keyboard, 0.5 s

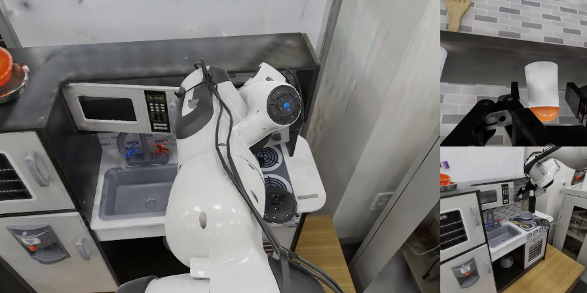R 28 621 717, -24 63 74, -95 -1 -31, 56. Camera 858, 0 74 67, 100 0 0

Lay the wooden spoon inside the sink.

> d11 f2 s56 k4 e2 l1 x1
